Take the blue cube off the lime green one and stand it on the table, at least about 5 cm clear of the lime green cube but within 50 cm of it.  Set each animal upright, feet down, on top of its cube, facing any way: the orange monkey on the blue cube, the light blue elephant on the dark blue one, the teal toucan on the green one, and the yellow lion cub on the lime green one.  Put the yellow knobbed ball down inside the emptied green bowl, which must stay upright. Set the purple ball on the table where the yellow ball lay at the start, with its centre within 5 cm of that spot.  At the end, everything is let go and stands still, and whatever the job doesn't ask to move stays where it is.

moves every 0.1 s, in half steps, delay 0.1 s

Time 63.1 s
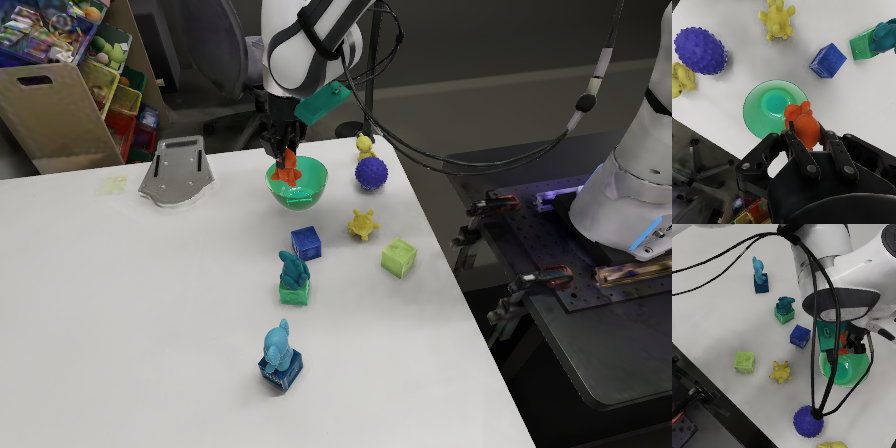C548 R471643422491599494447490416037e564508390

R557496411510494491490
R550510419513494495490
R543512434513494495490
R539520434512494497490
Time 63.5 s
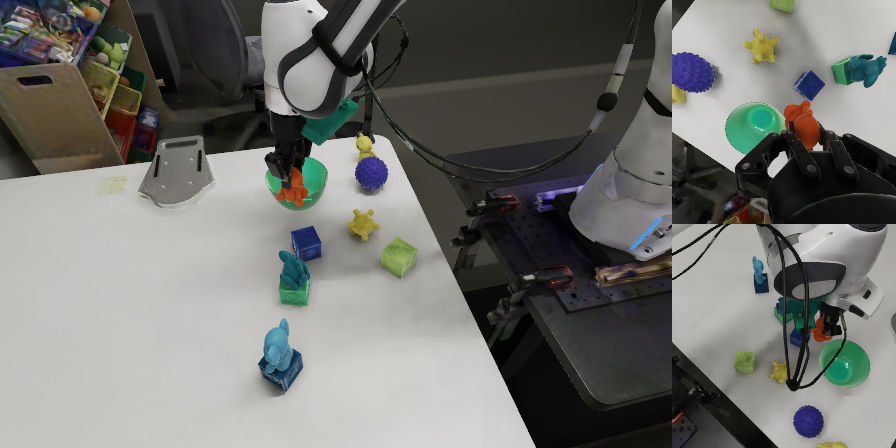C548 R476643406494600495451493413037e566504383

R536524441512496497490
R531520457510496498490
R525524467510498498490
R521526476510498498490
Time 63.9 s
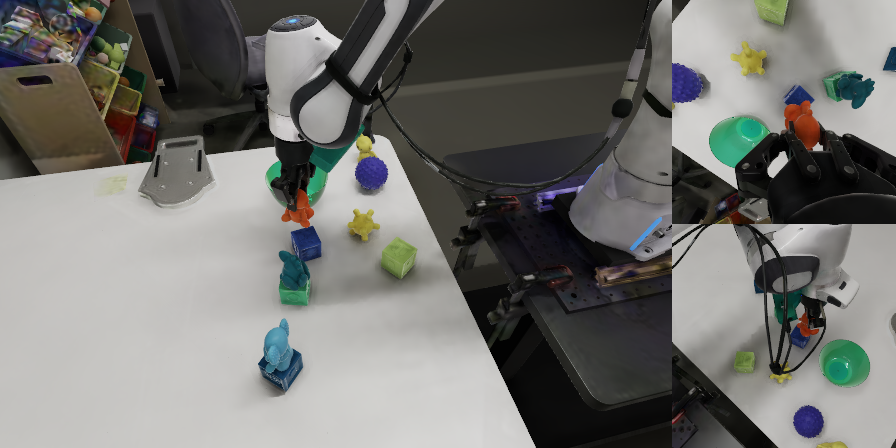C548 R479648395495600497455495411037e566504378

R519528482510498498490
R515526485510498498490
R515524491509500499490
R512520497507502499490
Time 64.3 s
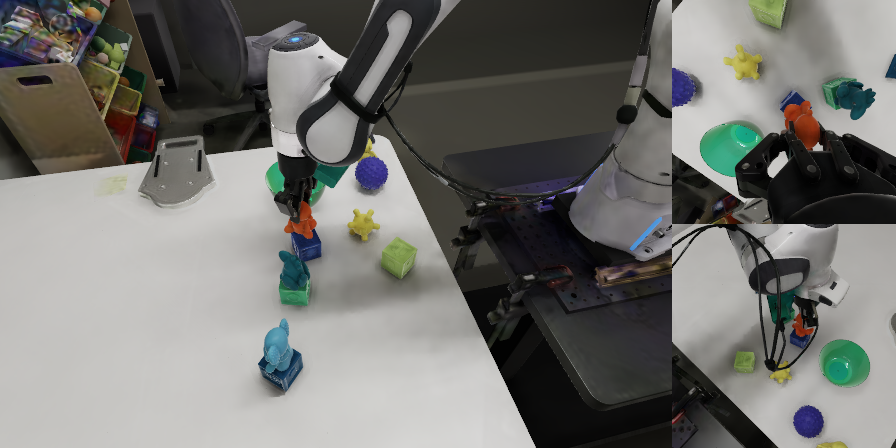C548 R480652392495600499456497410037e564506376

R511518500507502499490
R511516500505502498490
R509516499
R507514499
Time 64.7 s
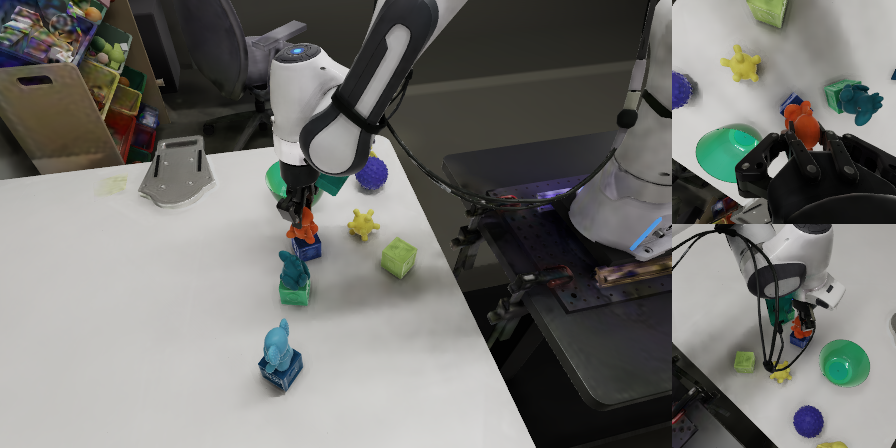C548 R481655391495600499457498410037e563507375

R504510500
R503504499
hold
hold
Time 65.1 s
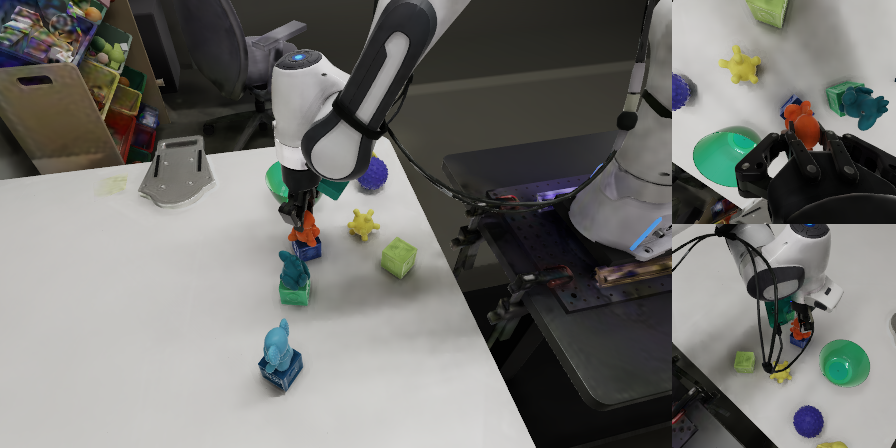C548 R481657391496600500457498410037e562508375

hold
R502498501504502500529
R502500501504502500529
R502500501504500500529
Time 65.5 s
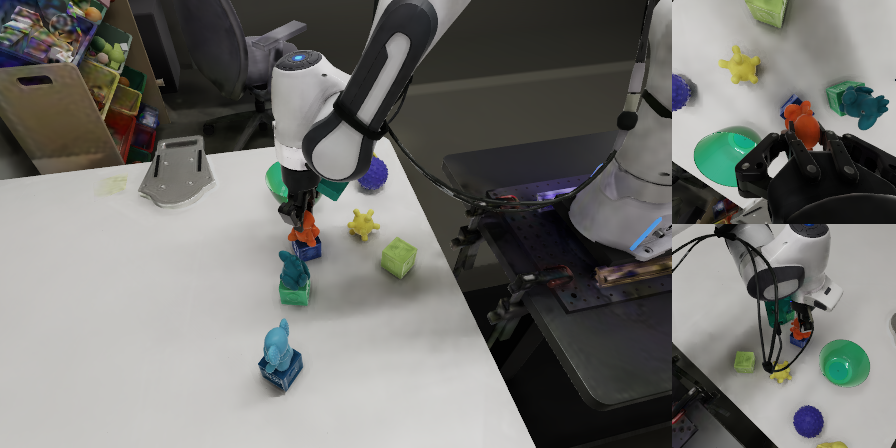C548 R481657391496600500456498410041e562508375

R502500501502500501520
R504500502502500501511
R505500504
R505502504
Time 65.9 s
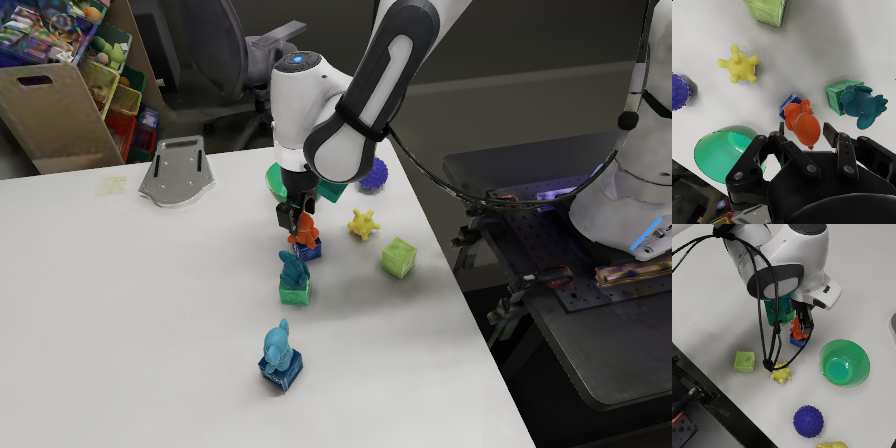C548 R481657391495600501456499410065e562508375

R505502504
R506500502
R504500502
hold
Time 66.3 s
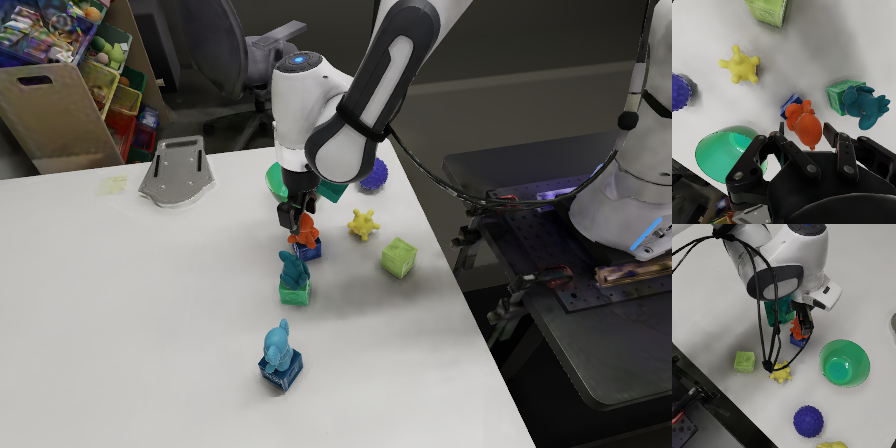C548 R481657391495600502456499410065e562508375

hold
hold
hold
R502474501500496496522
R506450501501492492522
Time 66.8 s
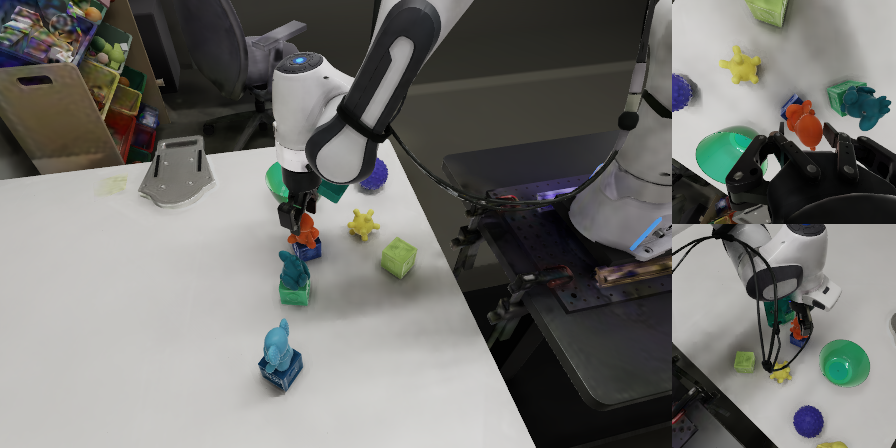C548 R481657391495600502456500410065e562508375

R517420505501488487518
R529398508499486482508
R553408518499484482500
R576430530497482481500
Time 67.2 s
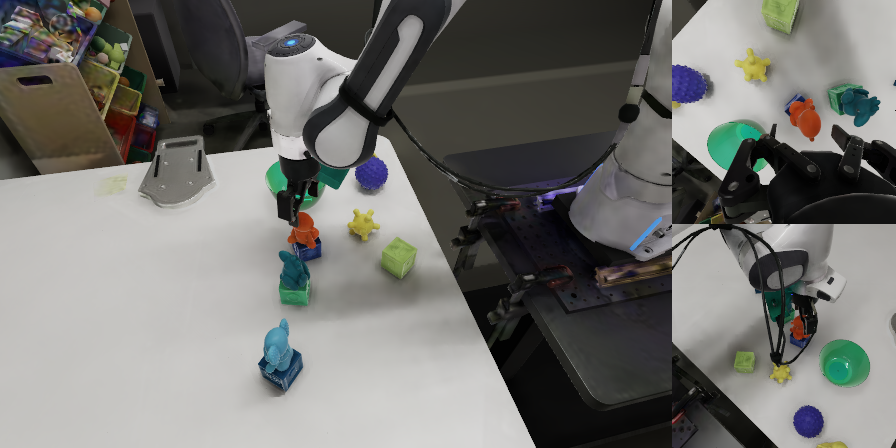C548 R483649393500600504461504408087e566504374

R584456532497482481500
R591492532497482481500
R589518531497482481500
R583530529494482482500
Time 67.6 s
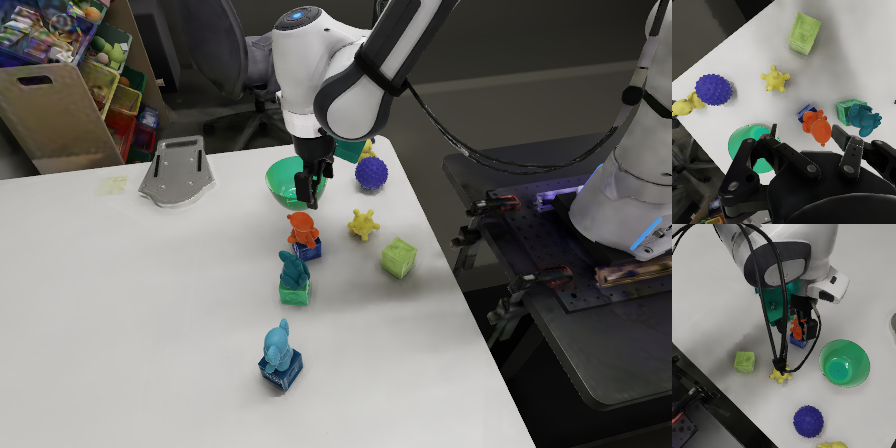C548 R493644398507600505467507406087e571498376

R576544530494482482500
R565550530494482484500
R555556528496482485500
R536544518496486490500
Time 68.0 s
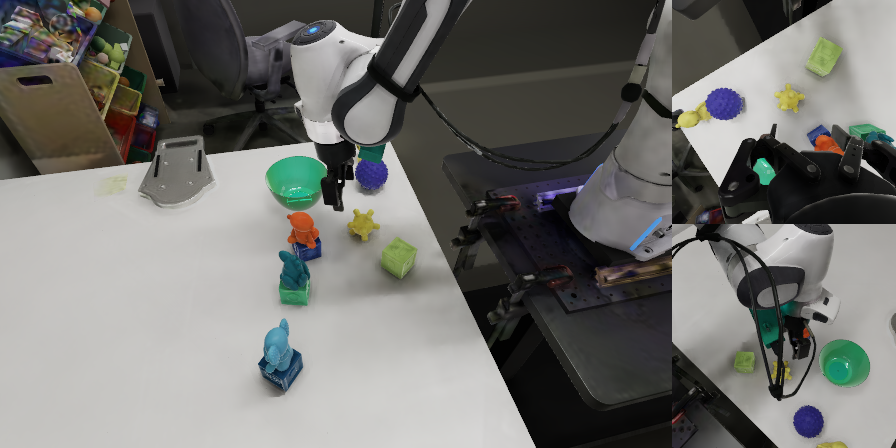C548 R503649402514599505474509404087e571499378

R523544512495486491500
R512540507496488494500
R508540506496488494500
R504538506495490496500
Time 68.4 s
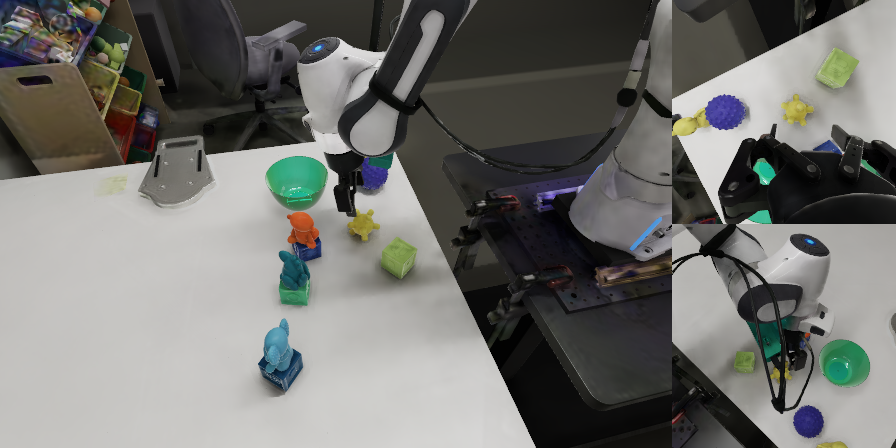C548 R510656405520598506480510403087e568502378

R500534504495490496500
R494528504494492498500
R492524503494492498500
R490522502494492498500
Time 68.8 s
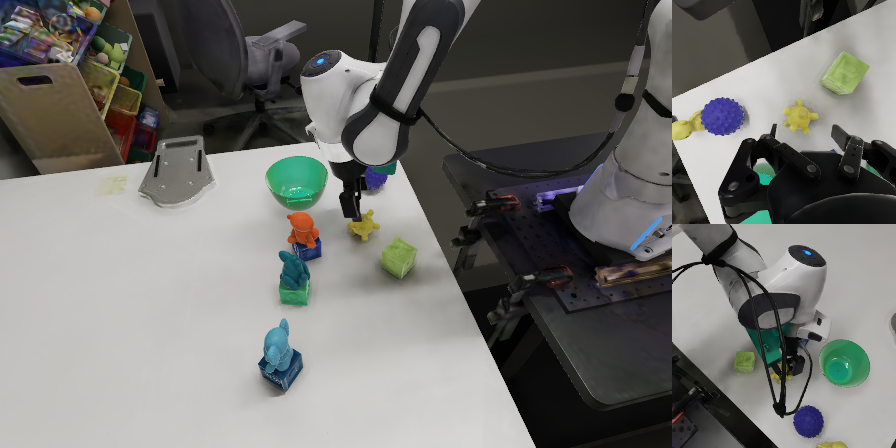C548 R513661406523597507482511402087e566504378

R490524502494492498500
R490522502494492498500
R488518502494494498500
R487512501494496499500
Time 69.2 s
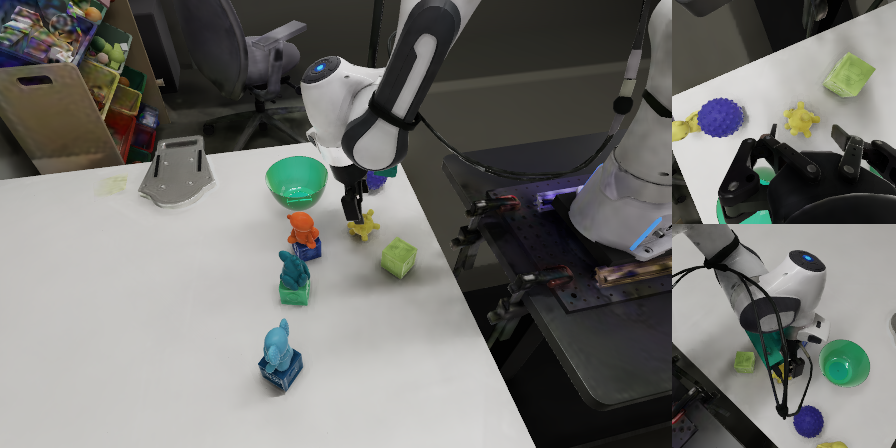C548 R514663407524597507484511402087e565506379

R485508500494496499500
R483506499494496499500
R486506498494496499500
R489504500
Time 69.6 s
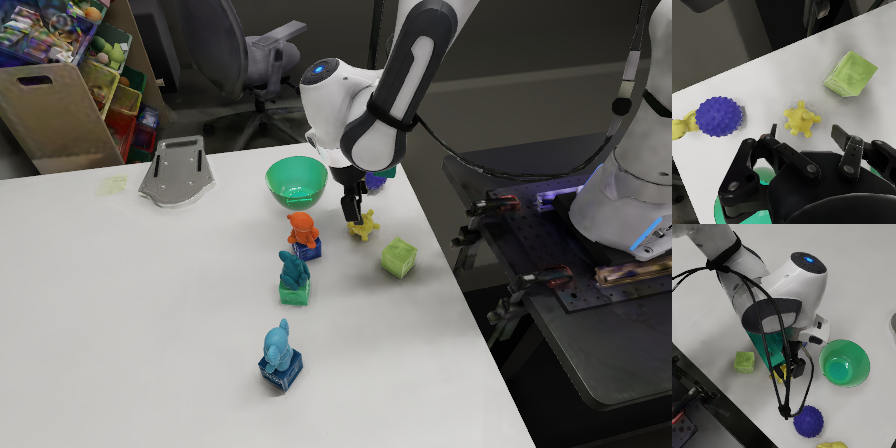C548 R513664407524597506485510402087e564506379

R494504499
hold
R502500496
R502498494
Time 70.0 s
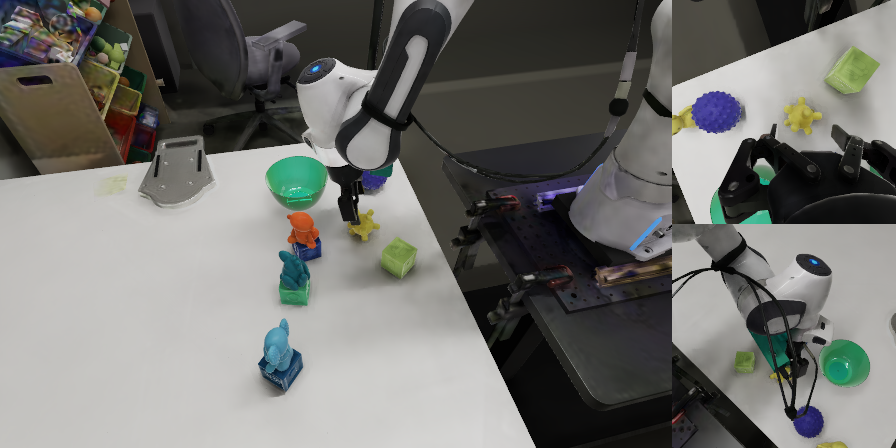C548 R511664407524597505486508401087e563507381

R503498497
hold
hold
hold
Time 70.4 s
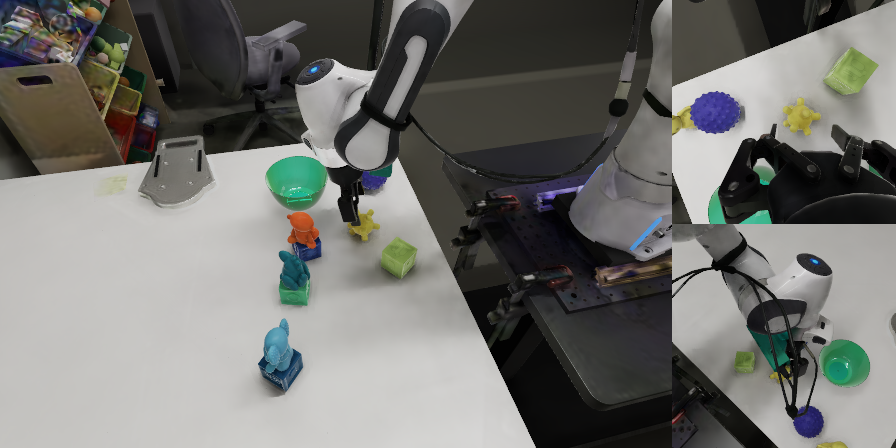C548 R512664407524597505487508401087e563508381

R504510500
R508522501
R510538502
R512548503
R506548502
R501546503
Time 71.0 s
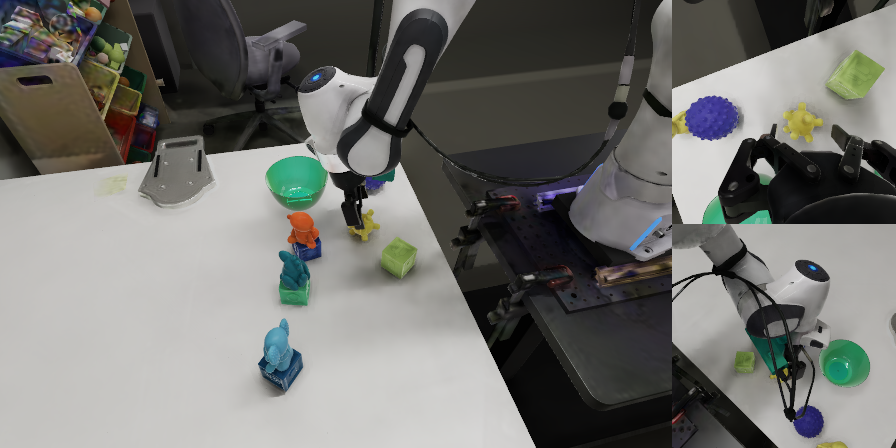C548 R514667407526596505487509401087e562509381

R497538501499502506500
R493532501499502506500
R493528501499502506500
R494526499499502506500
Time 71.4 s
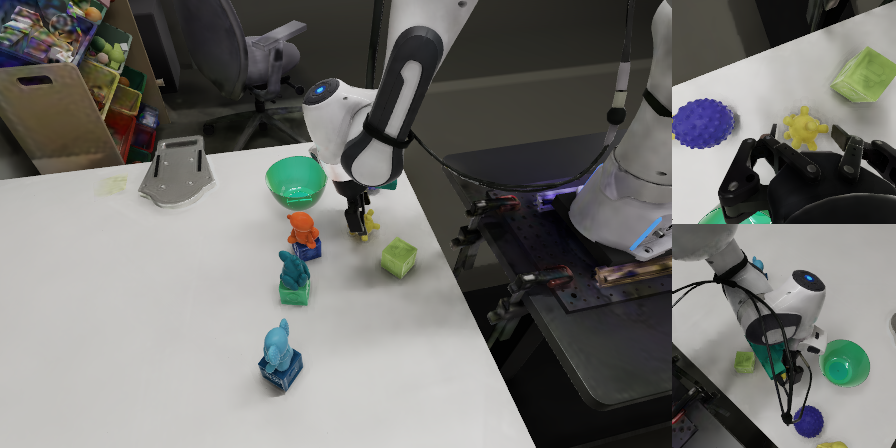C548 R516673407526596505487509401087e559513381

R494526499499502506500
R494522499499502506500
R492516499499502506500
R489510500
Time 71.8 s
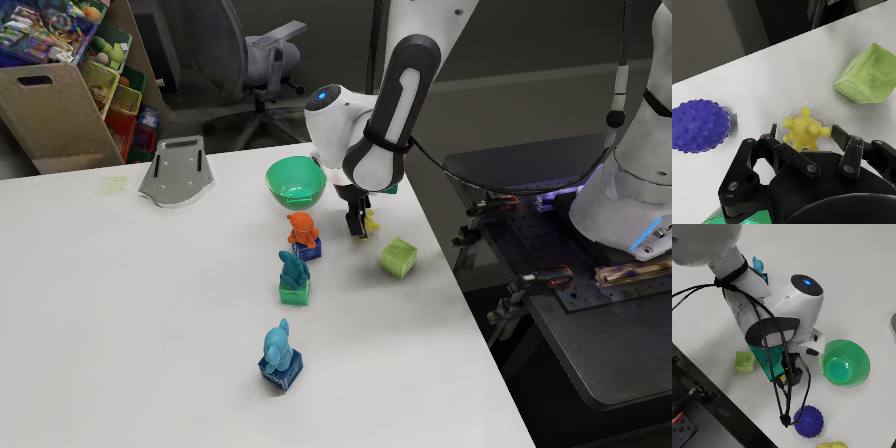C548 R516675407526596505487509401087e558514381

R489508500
R489506500499502506460
R490504498499502506460
R494504499498500504460
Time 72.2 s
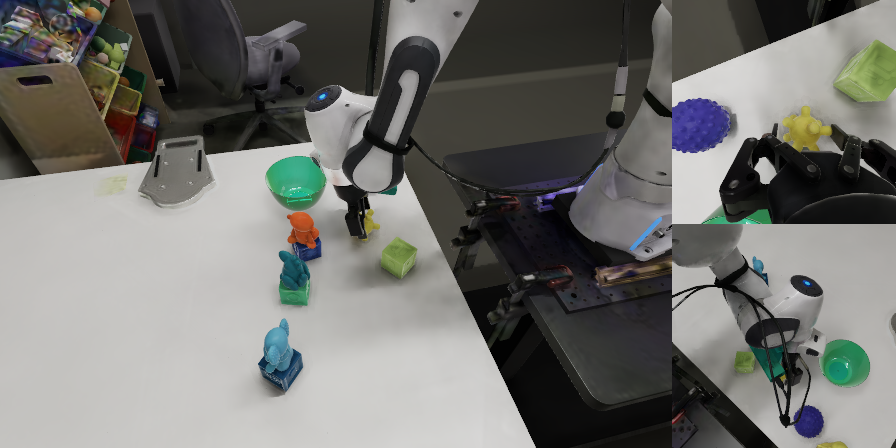C548 R516676407526597505487509401083e558515381

R498500499499500502460
R499500502499500502460
R501502503499500502460
R501502503499500502460
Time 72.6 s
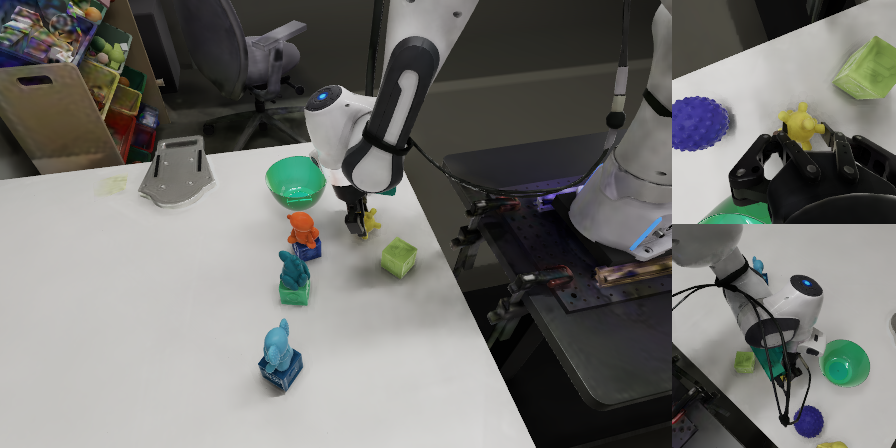C548 R515676407524597505486509401057e558515381

R501502503499500502460
R501484503
R499466502
R492438508500502504490
R486414512499504506490
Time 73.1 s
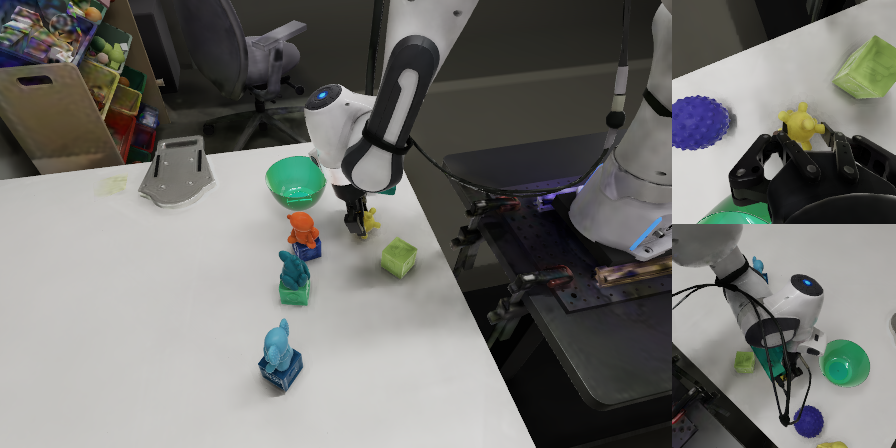C548 R514676407524597505486509401057e558515382

R473390523499508508490
R464376533498510510490
R446374545498512510490
R434378552497514512490
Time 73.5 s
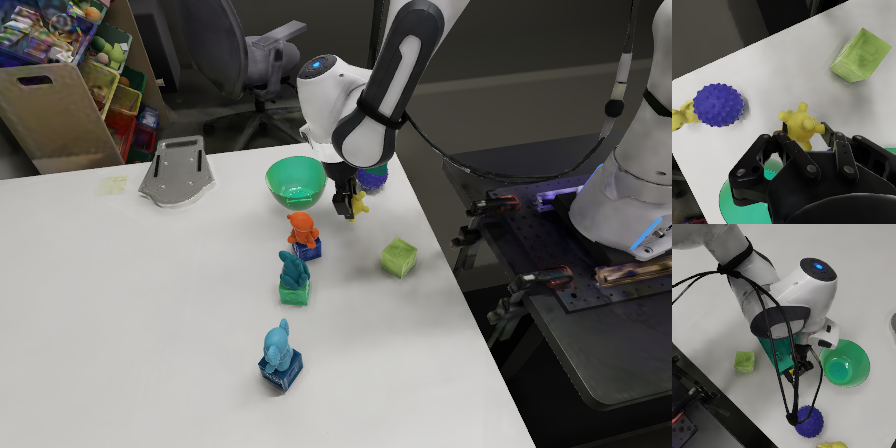C548 R506663411518598505482508402057e563508383

R428402552498512510490
R429426548498512510490
R433446545497510507490
R457468530498506504490
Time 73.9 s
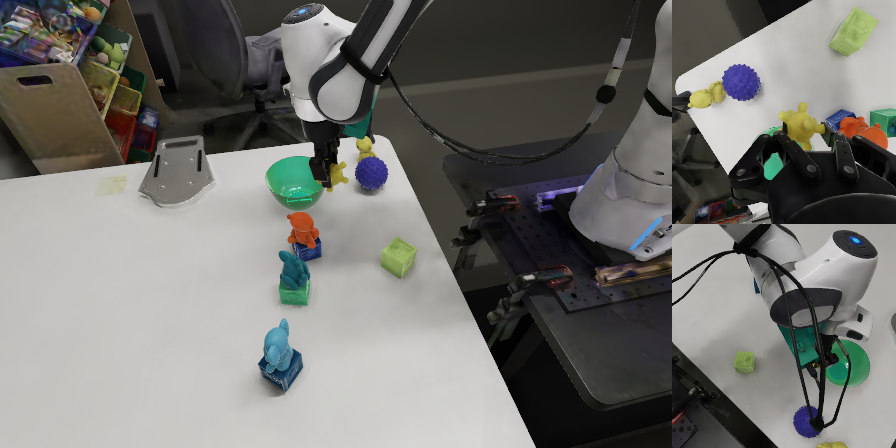C548 R496650419511599503476506403057e567503386

R452486532498506504490
R441502536498506504490
R430510542498506504490
R429536544498508506490
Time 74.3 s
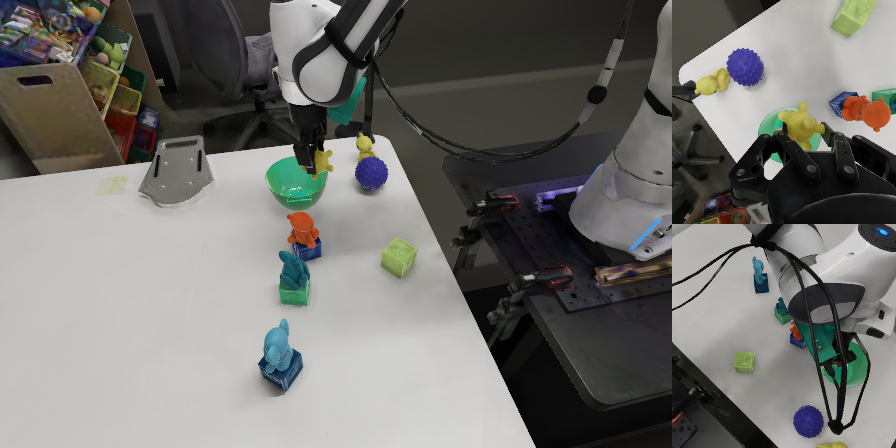C548 R486645425506600503471504404057e566505388

R433558539496508505490
R446564529496506505490
R456580521498506506490
R463582515499506506490
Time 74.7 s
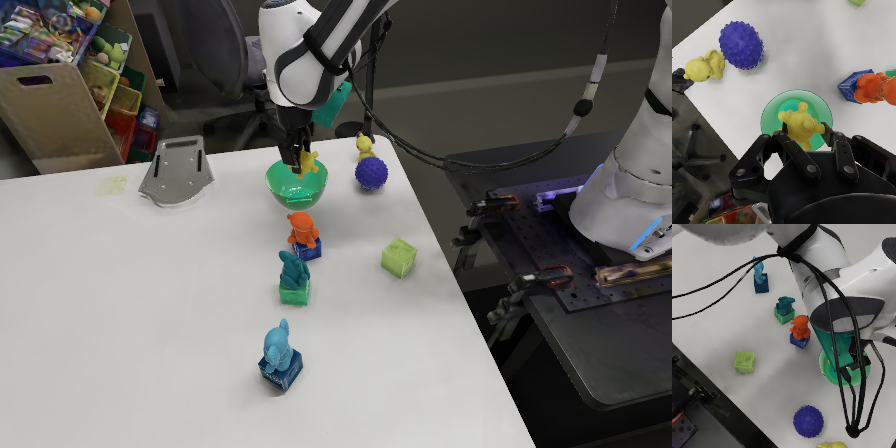C548 R478651431503600501467502406057e561513392

R472570510499504506490
R478564506
R481552503
R484544502
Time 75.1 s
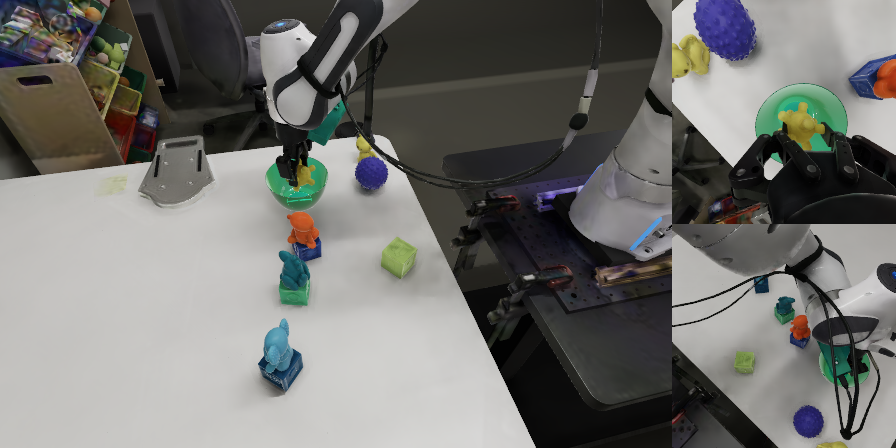C548 R476661432502600500465501406057e557520394

R486536503
R487530501
R488526502
R488524502
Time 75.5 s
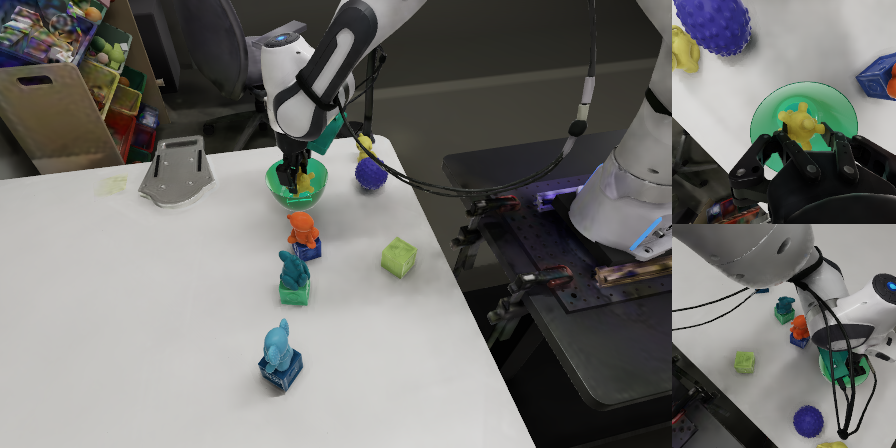C548 R476668432502600500465501406057e554525395

R491522501
R491522501
R491520501
R491514501
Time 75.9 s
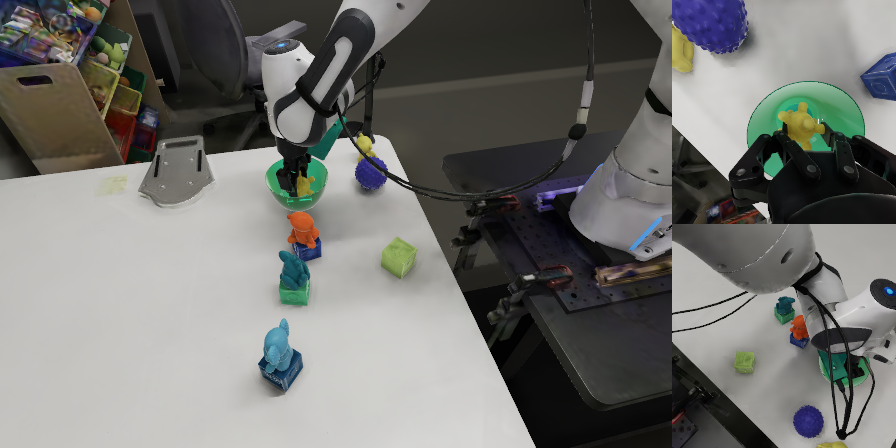C548 R475671432502600500465501406057e554527395

R491510501
R491504501
R491502501
R491502501
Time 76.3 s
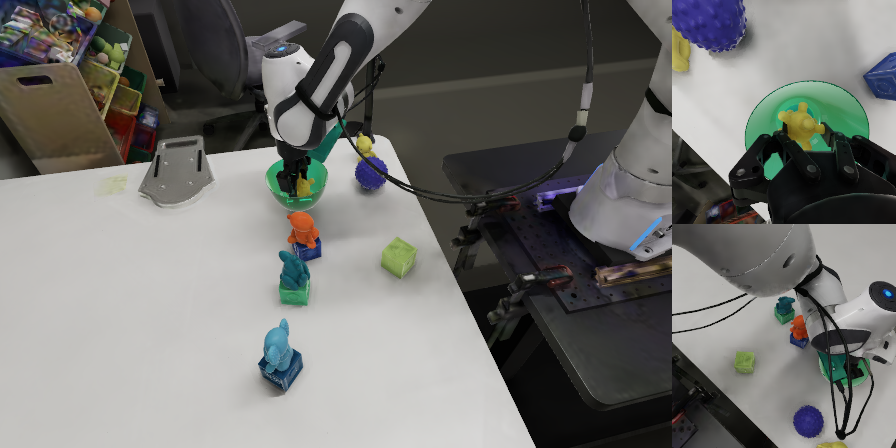C548 R475672432502600500465501406057e553528395

R494502499
R494502499
hold
hold
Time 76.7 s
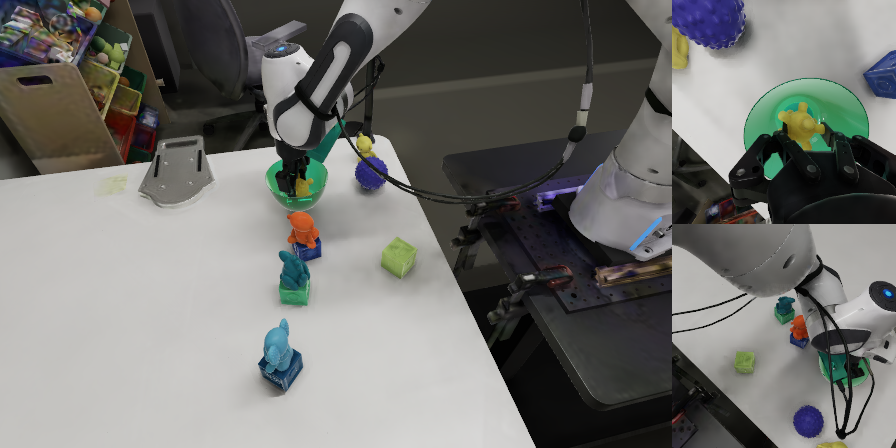C548 R474672432501600500465500406056e553529395

hold
hold
hold
R502500501500500500515
R502502501500500500515
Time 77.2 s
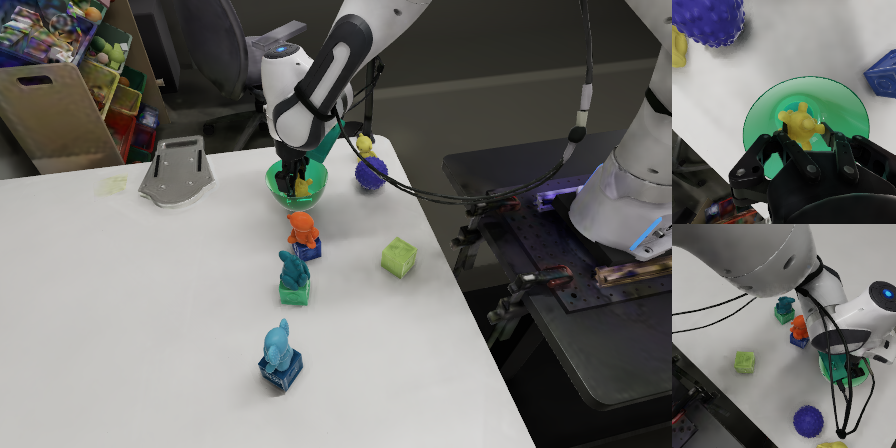C548 R474672432500600500465500406056e553529395

R502502501500500500515
R503502499500500500509
R501502498
hold
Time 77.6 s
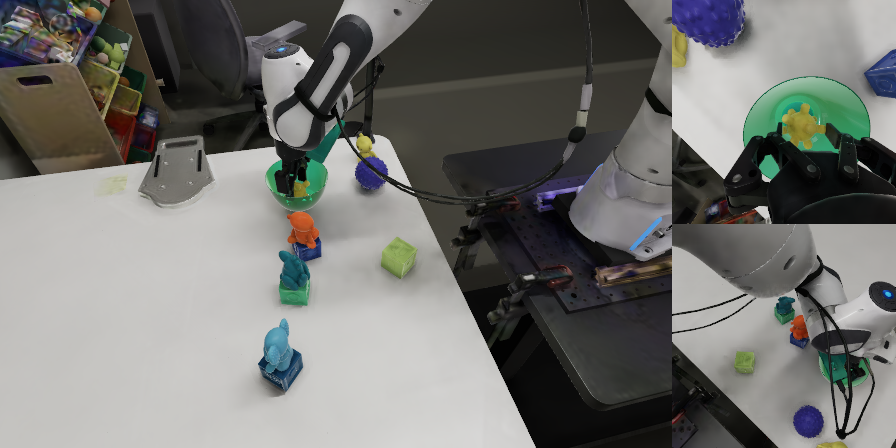C548 R474672432500600500465500406071e553529395

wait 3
R500472500
R500442500
R521410507500502500500
R545384513498506499500
R582394517500506496515
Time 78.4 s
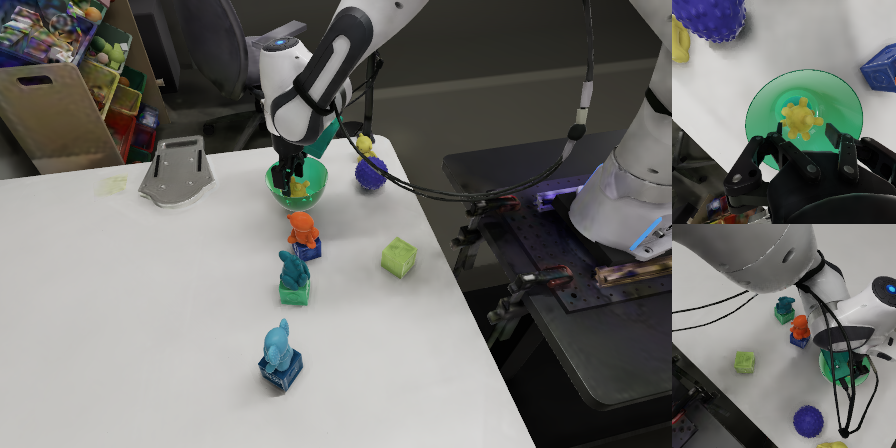C548 R472667433498600501465500406071e554526395

R610412518498508495515
R625434518497508492512
R605454508498506495500
R602466511499506497500
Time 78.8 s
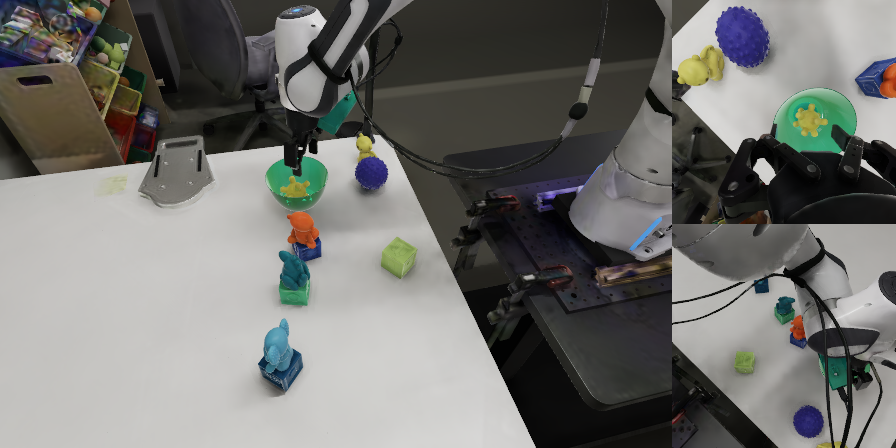C548 R482657438499600500461500408087e560515396

R602474511
R610478517499506497500
R594478514
R594480514500506500500
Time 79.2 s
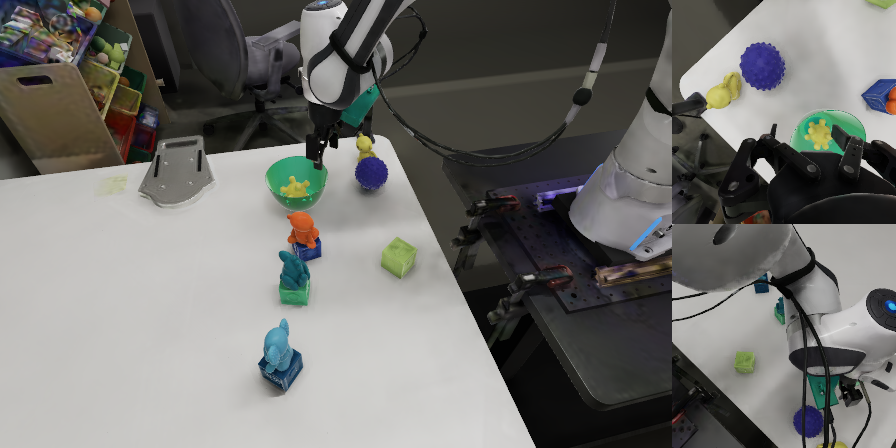C548 R494656441500600500459500409087e565509397

R596484515500506500500
R600488514500506500500
R589488512
R577494509500504500500
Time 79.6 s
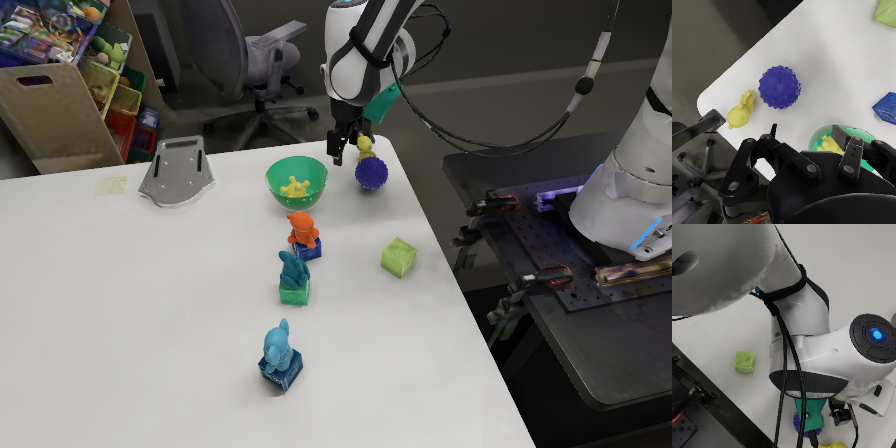C548 R506656445500600500456500410087e568506399

R565498506
R556502502500504500500
R548502501
R540500498
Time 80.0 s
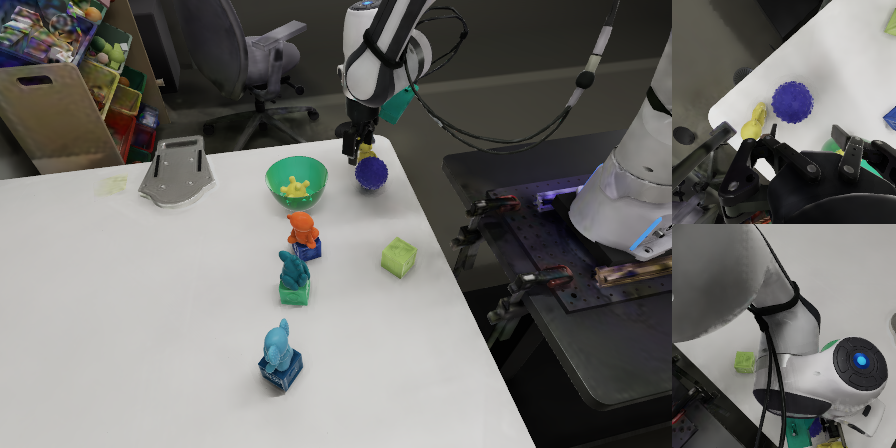C548 R513658448500600501455501411087e570504401

R534498497497502501500
R528498497
R528498497
R525498498499502502500
